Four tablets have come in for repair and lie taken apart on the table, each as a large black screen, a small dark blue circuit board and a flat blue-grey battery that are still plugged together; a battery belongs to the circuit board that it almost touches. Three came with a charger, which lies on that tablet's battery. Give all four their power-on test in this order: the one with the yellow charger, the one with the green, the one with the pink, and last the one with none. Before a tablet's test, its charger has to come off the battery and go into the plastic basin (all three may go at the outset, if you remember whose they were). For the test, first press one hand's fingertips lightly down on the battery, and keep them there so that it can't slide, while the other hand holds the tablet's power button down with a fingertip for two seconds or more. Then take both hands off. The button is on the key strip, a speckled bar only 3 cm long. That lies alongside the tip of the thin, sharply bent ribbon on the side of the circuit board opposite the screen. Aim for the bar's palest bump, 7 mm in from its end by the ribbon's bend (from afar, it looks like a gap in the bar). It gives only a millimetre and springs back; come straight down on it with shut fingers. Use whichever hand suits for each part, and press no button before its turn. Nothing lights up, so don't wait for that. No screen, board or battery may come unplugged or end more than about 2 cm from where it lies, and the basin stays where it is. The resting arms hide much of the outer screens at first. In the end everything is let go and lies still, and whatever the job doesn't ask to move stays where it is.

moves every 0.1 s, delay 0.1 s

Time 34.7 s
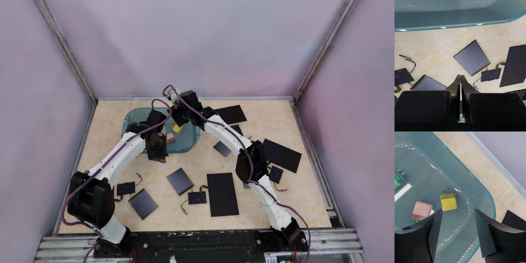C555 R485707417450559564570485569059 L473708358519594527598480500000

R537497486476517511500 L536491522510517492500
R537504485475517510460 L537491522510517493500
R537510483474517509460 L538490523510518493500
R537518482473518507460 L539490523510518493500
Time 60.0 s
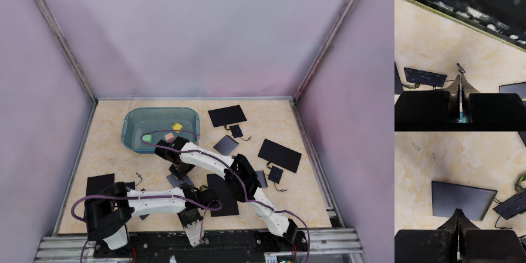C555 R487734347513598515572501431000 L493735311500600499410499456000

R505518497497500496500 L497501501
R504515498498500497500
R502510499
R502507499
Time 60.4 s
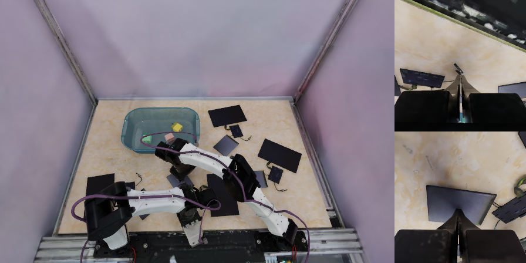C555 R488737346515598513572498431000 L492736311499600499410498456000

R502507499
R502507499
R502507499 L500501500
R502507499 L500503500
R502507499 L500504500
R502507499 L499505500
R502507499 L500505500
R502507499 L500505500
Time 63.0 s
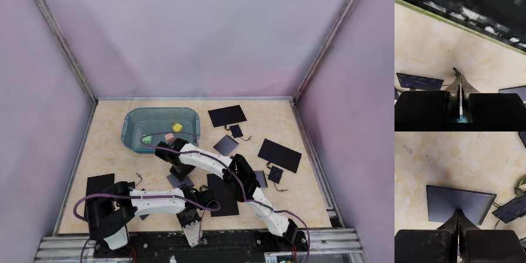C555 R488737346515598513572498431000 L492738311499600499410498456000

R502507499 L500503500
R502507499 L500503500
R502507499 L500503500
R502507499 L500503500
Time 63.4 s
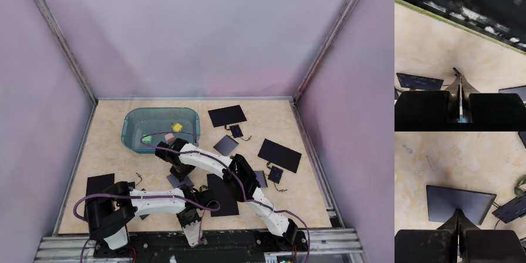C555 R488737346515598513572498431000 L492738311499600499410498456000

R502507499 L500503500
R502507499 L500503500
R502507499 L500503500
R502507499 L500503500
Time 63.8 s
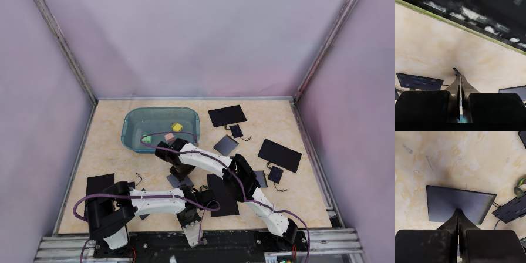C555 R488737346515598513572498431000 L492738311499600499410498456000

R502507499 L500503500
R502507499 L500503500
R502507499 L500503500
R502507499 L500503500
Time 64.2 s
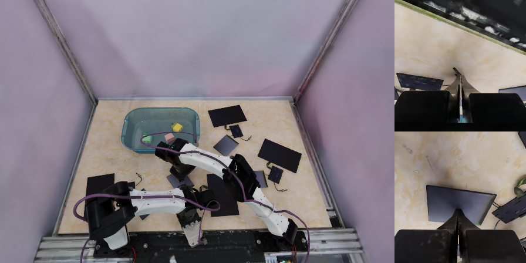C555 R488737346515598513572498431000 L492738311499600499410498456000

R502507499 L500503500
R502507499 L500503500
R502507499 L500503500
R502506499 L500498500
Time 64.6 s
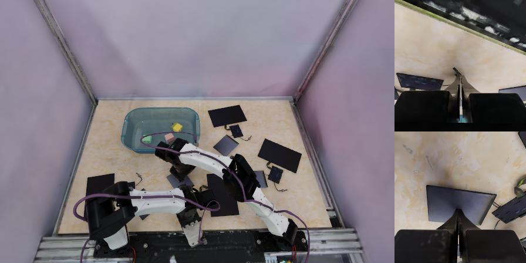C555 R488737346515598513572498431000 L492738311499600499410498456000

R502506499 L500493500
R502500499 L500486500
R502495499 L501480500
R502486499 L506473503502496498500
R502478499 L509468504503493496500
R516473497498497499500 L518469508504487494500
R530470496498495500500 L523472510505483492500
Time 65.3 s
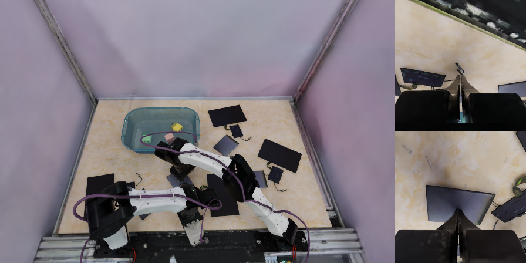C555 R489737346516598513572497431000 L493735311498600499411498455000

R532472496498495501500 L521477509504484493500
R538468497499493503500 L520483508503484494500
R534468502500493507500 L519488507502484495500
R538471499500491508500 L522489508503483494500
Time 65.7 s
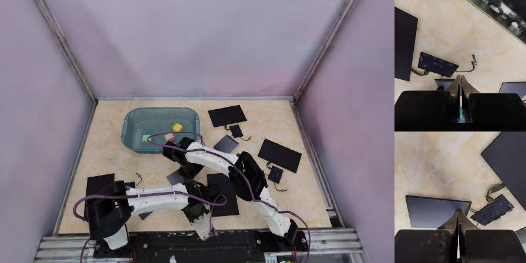C555 R500735344521597509575490435000 L499730314505600503418506443000

R524472502501493509500 L519489507503487494500
R522474503502492509500 L521489508503486493500
R523477503502491509500 L524489509503486492500
R534480498500490508500 L529489511503484491500
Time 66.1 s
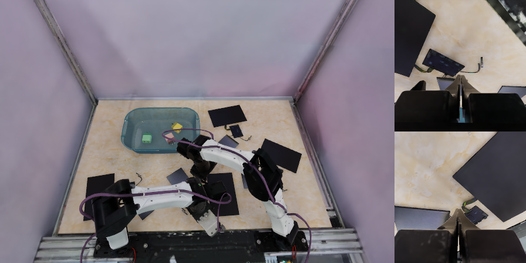C555 R512733343519598507578489439000 L502729316506600505425508434000

R525478500501492508500 L525489509503487492500
R525477504502492509500 L525489509503486492500
R526479503502491509500 L525488510503486491500
R535483498501490508500 L529488511503484490500
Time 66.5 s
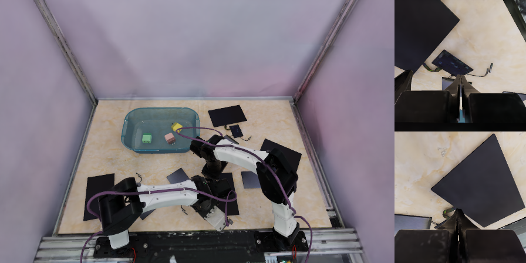C555 R524732342517598506582489444000 L507729318509599508434512426000

R525482499501492507500 L526488510503487491500
R526482502502492508500 L526489510503486491500
R526483502502490508500 L527489511502486490500
R536486498501489507500 L529489512502484489500
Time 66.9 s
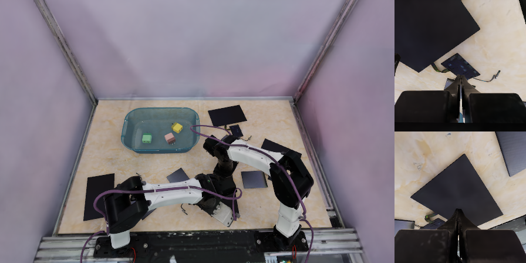C555 R535731341515599504586489449000 L512729320513599510443516420000

R527484501502491507500 L526488511502487490500
R527484502503491507500 L526488511503486490500
R528486501503490507500 L527488512503485489500
R536487498502489507500 L531488513503484489500
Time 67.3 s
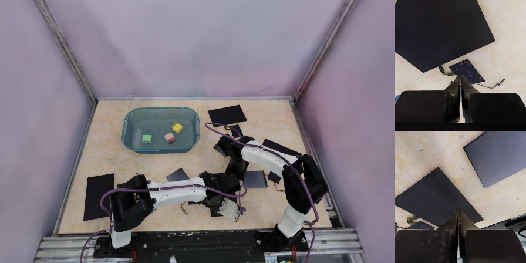C555 R547730340512599503589490455000 L517729322516598513453519414000

R528487501502491506500 L527488512502486490500
R528486502503490506500 L528488512502486489500
R529488501502489506500 L527487512502485488500
R537490498501488506500 L530487514502484488500
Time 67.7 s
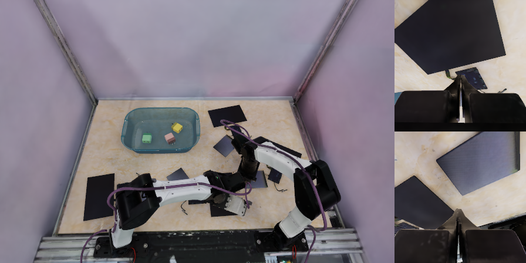C555 R558729339510599501592491461000 L523729325519597516463522409000

R530488500502491506500 L527487513502487489500
R529489501503489506500 L529487513502486488500
R530489500503488506500 L528487513502486488500
R537490499503488506500 L532487514502484487500
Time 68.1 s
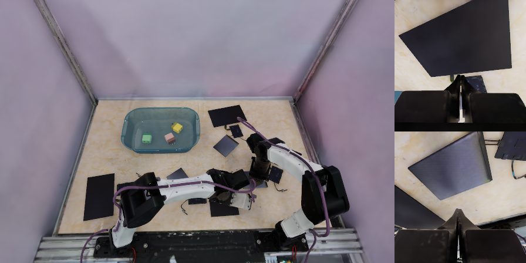C555 R569729338508600499594492466000 L527729327523596518475524406000

R530490501503490505500 L528487513502487488500
R529491501504489505500 L528486513502486488500
R531492500503487505500 L528486513501486487500
R539492499503487505500 L533485515501484486500
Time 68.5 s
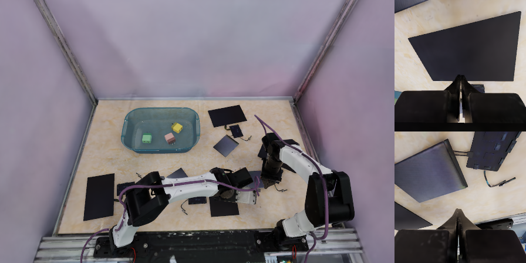C555 R581729337505600498596494472000 L532730329526594521486525404000

R531491501504490504500 L529485514501487487500
R530492501504488504500 L531485515501485486500
R531493500504487504500 L534485516501483485500
R529494500504489504500 L534485515501484485500
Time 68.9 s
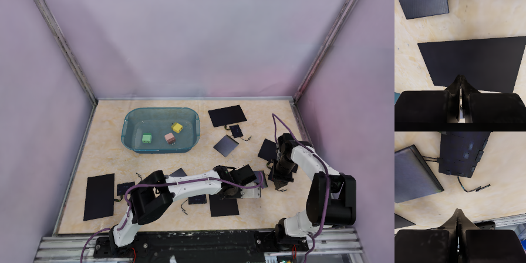C555 R592729336503600496598496478000 L538730332530593523498524403000

R529497501504490503500 L538485517501482483500
R523499503504489503500 L540485518500480482500
R514499504504491503500 L545483521499478480500
R507499505504494503500 L548482523499477478500
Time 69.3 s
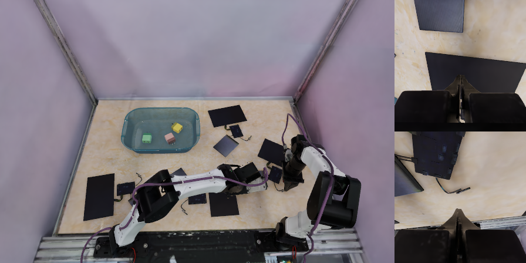C555 R602729334502600496599498485000 L545730335534590526515523404000

R501498506504495502500 L547482522498477478500
R498497506504497502500 L546482522498477478500
R498497506503498502500 L545482520498478478500
R497497505503499502500 L542482519498480479500
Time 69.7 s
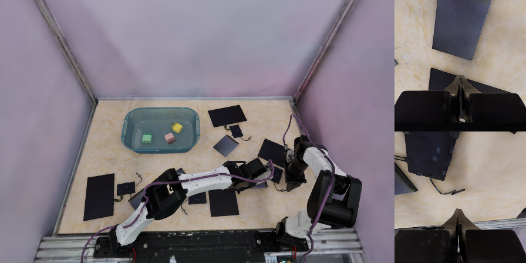C555 R603730334501600496599498488000 L554730339540587530533517407000

R498497505503499502500 L537482517499482481500
R498497505503499501500 L533481516499485482500
R500497504 L530481515500487484500
R500496504 L527480514500489485500
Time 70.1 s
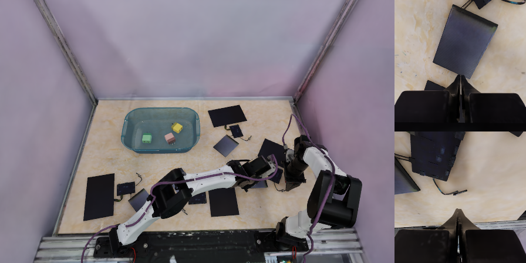C555 R603730335499600497599500489000 L562732342545583534549509413000

R501496503 L526480513501490486500
R501496503 L522480512502492488500
R501497502 L522481511502492488500
R501497502 L522482512502493488500
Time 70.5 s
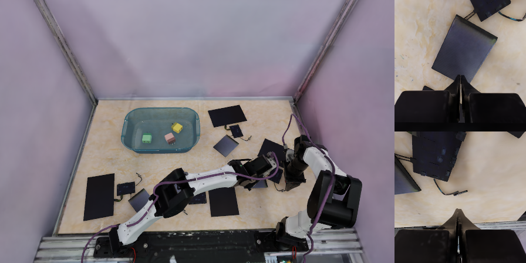C555 R603730335499600498599501489000 L565732344547581536555505417000

R501497502 L522482512502493487500
R501498502 L520481511502494489500
L518480510502495490500
L516479509503496491500
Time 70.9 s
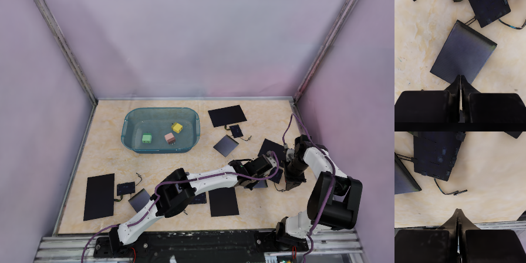C555 R603729335499600499599501489000 L567733345548580537558502419000

L515480509503496491500
L514480508503497492500
L514480508503497492500
L512481508503497493500
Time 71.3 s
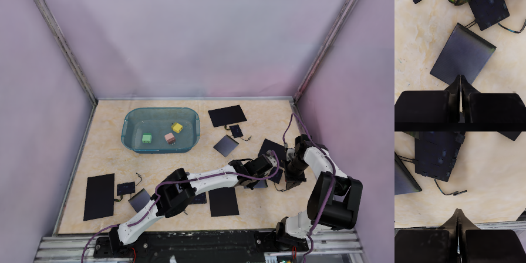C555 R603729336500600500599500489000 L568732345549579538560501420000

L509485506502498494500
L505492503501499497500
L501496501
L499498500
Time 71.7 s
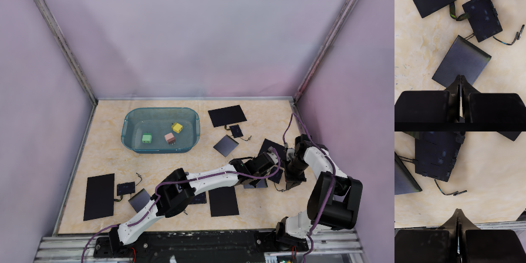C555 R603729336500600500599500489000 L571729347552575540561500421000

hold
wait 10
R499504500 L499507499
R497506500 L499514499
R498506500 L499515499
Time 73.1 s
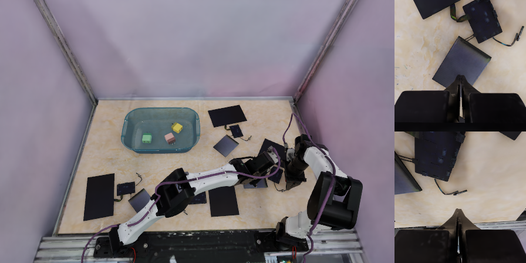C555 R603729336499600499599500489000 L571728347553575540561500421000

R496510501 L500517499
R495513501 L502515500
R495516500 L503515501
R495517498 L502515501
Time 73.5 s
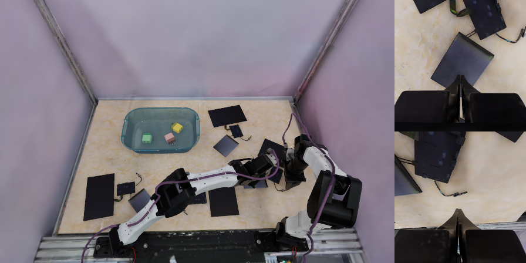C555 R603730336500600500599500489000 L570731347552576540561500421000

R495517496 L502515500
R496515496 L502515500500500501500
R496514497 L501514500
R496513496 L501515500
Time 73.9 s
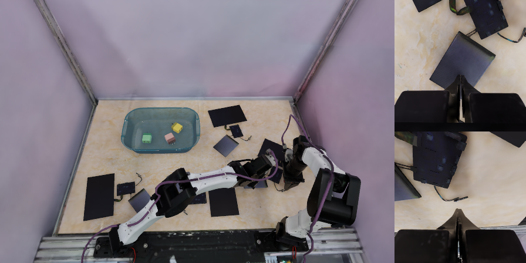C555 R603732337500600500599500489000 L570733347552575540561500421000

R495512496 L501516500
R495511495 L501517500
R495510495 L501518500
R495510494 L500519499499500502500
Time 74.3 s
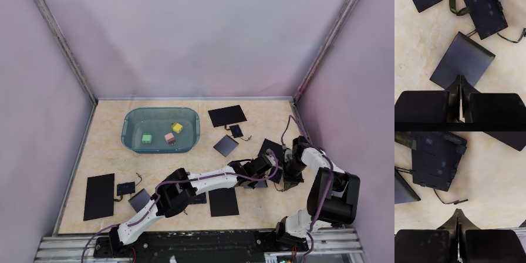C555 R603733337500600500599500489000 L570733347552575540561500421000

R495509494 L500520499
R495509494 L499520499
R495508494 L500518499
R495508494 L500516499
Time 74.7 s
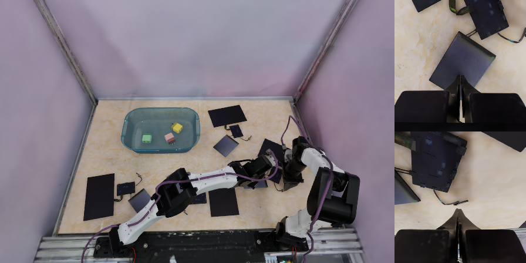C555 R603734337500600500599500489000 L570733347552575540561500421000

R496507495 L500516499
R498504497 L500514499
L501509500
L501509500
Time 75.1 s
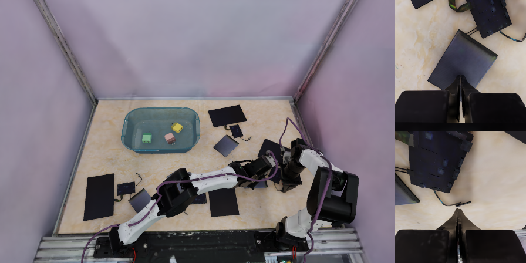C555 R602736335499600499599501489000 L570735347551576540561500421000

L501509500
L500509500
L501509500
R500501500 L501509500
R500502501 L501509500
R500503501 L501509500
R500504501 L501509500
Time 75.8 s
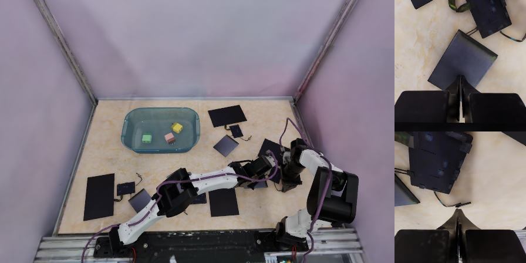C555 R602736336499600499599501489000 L570735347551576540561500421000

R500505500 L501509500
R500505500 L501509500
R500505500 L501509500
R500504500 L501509500
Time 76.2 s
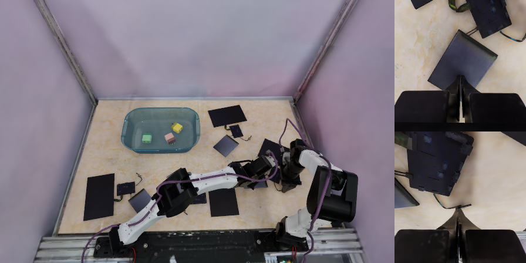C555 R602737336499600499599501489000 L570735347551576540561500421000

R500505501 L501509500
R500506501 L501509500
R500505501 L501509500
R500505501 L501509500
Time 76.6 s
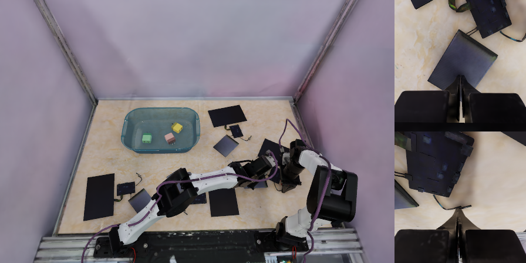C555 R602738336499600499599501489000 L570735347551576540561500421000

R500505501 L500509500
R500505501 L500509500
R500505501 L500509500
R500504501 L501509500
R500504501 L500509500
R500504500 L500509500
R500504500 L500509500
R500504501 L501509500
R500504501 L501509500
R500504501 L500509500
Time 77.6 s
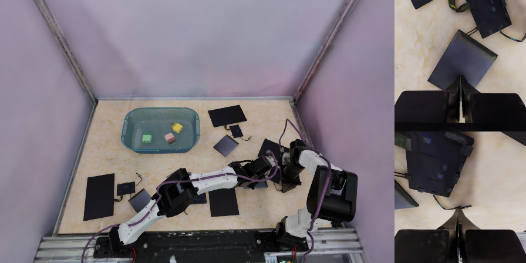C555 R602738336499600499599501489000 L570735347551576540561500421000

R500504501 L500509500
R500504501 L500509500
R500504501 L501509500
R500504501 L500509500
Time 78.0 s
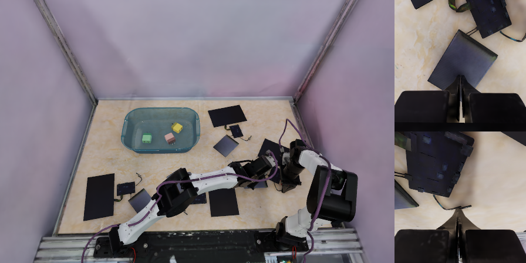C555 R602738336499600499599501489000 L570735347551576540561500421000

R500504501 L501509500
R500504500 L501509500
R500504501 L501509500
R500504501 L500509500
